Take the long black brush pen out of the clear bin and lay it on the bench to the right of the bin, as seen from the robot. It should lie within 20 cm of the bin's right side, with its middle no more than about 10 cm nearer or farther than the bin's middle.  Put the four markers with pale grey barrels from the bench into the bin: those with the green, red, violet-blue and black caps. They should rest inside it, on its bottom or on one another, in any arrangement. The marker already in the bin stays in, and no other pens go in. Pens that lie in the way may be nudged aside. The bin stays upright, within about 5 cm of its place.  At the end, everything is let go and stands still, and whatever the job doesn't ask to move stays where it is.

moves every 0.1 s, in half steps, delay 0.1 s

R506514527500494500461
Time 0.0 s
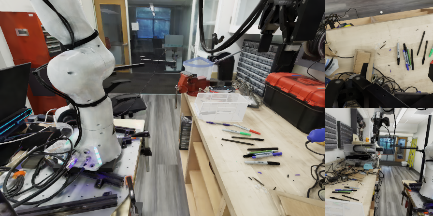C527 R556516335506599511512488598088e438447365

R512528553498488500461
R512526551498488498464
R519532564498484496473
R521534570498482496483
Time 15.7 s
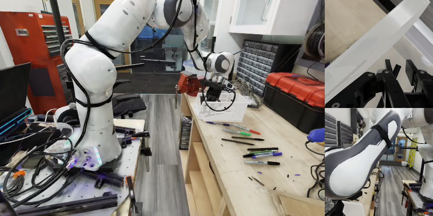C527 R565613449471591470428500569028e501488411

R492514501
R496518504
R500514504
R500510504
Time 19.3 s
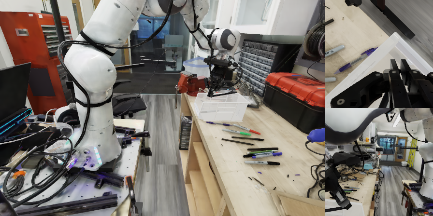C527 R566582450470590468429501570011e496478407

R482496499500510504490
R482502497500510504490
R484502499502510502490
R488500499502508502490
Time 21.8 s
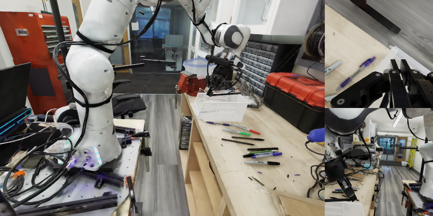C527 R563580442461591486445490583011e492470398

R459520411536538503490
R458538421536536501490
R464560441536536499490
R469574456536536497490
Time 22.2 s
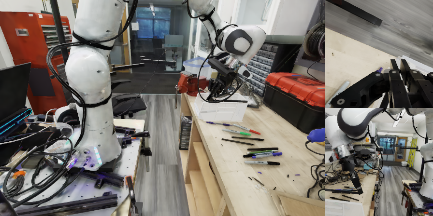C527 R559583429460591511466474590011e488462388

R480582476536534497490
R487588491537534495490
R495588508531526494490
R505584518525518494490
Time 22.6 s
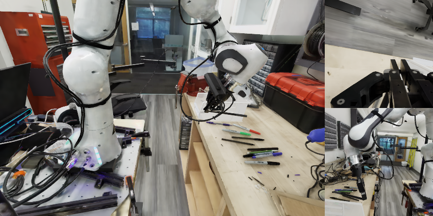C527 R556595425465587535485458589011e488461383

R508576525516510495490
R514566531512504497490
R516554531508498497490
R518544527506496496490
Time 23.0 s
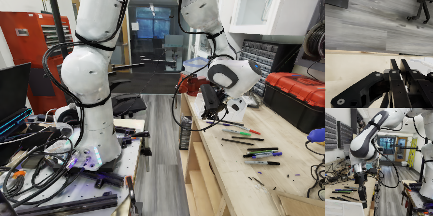C527 R555605427470585544492452587011e492464384

R522536526504496496490
R524528522504496496490
R523526518506496496490
R521526516506494496490
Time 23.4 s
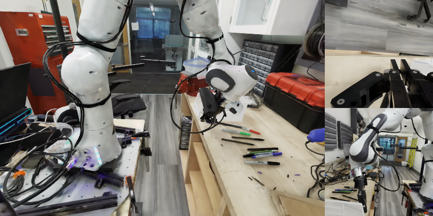C527 R555609429470585544492452587011e495466385

R519528513506494498490
R519530512504494498490
R519526512504496498490
R519522512504496496490
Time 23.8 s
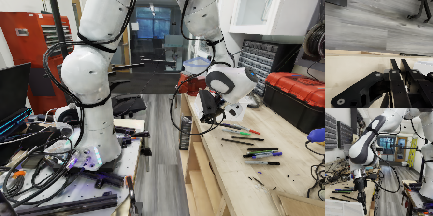C527 R555612429470585544492452587011e496468385

R519516513506496496490
R519514513506494496490
R519512513506494496514
R519512512506494496509
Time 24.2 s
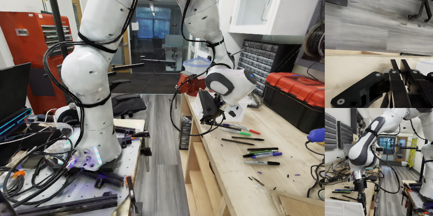C527 R555613429470585544492452587011e497468385

R519510512506496498509
R517510511506496498500
R517510511504496498500
R517510511504496498500
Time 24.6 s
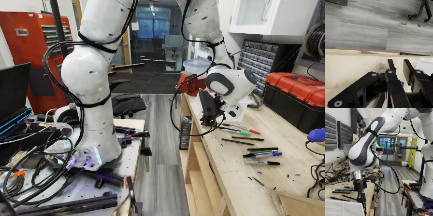C527 R555613430471585544492451587020e497469386

R515510509504496498500
R510508507
R506504502
hold
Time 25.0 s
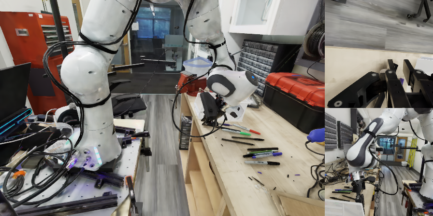C527 R557615431471584545490450586020e499470386

R498496502
R496494502
R496494502
R496494500
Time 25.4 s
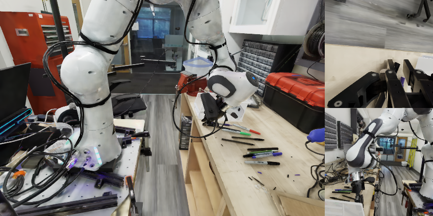C527 R558615431471584545489450586020e499471386

R496494500
R496496500
R496496500
R496496500
R501470490498500498500
R507446483494502496500
R521436458490504493500
R527434434485504493500
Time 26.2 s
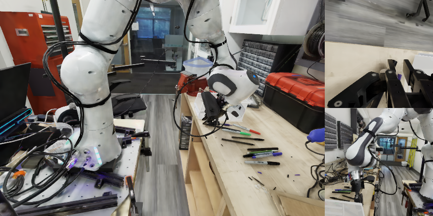C527 R559612431472584546489450586020e498469385

R531442416479506492500
R517462433482506497500
R517472431482506497500
R522480427480506496500
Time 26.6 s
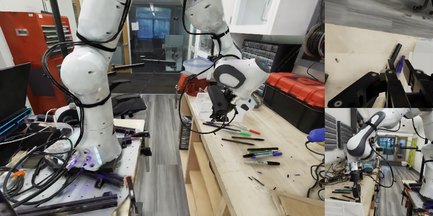C527 R566604422477588542488455588020e494465383

R531480414476506494500
R523484432480506494500
R531484430480506494500
R538484427481508492500
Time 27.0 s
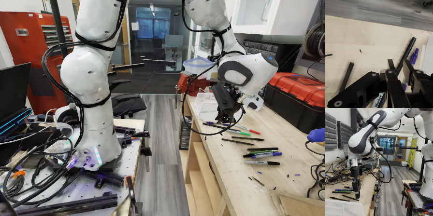C527 R569601412480591537489461591020e492464381

R549486415477508490500
R541488433481508492500
R543490431481508492508
R548492427479508490508
